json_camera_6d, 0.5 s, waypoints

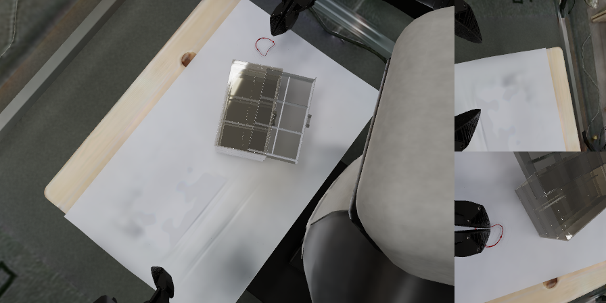R 127 -318 965, -37 51 78, -71 -69 12, 0. L -194 268 749, -34 -30 89, 79 -61 10, 92. Camera 981, 0 -16 -99
{"right": {"position": [0.127, -0.318, 0.965], "rotation": [-0.601, 0.510, -0.616, -0.710, -0.695, 0.117], "gripper": 0.000}, "left": {"position": [-0.194, 0.268, 0.749], "rotation": [-0.513, -0.736, -0.441, 0.788, -0.608, 0.096], "gripper": 0.092}}

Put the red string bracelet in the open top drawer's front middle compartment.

{"right": {"position": [0.128, -0.298, 1.027], "rotation": [-0.666, 0.435, -0.606, -0.621, -0.774, 0.127], "gripper": 0.025}, "left": {"position": [-0.194, 0.268, 0.749], "rotation": [-0.513, -0.736, -0.441, 0.788, -0.608, 0.096], "gripper": 0.092}}
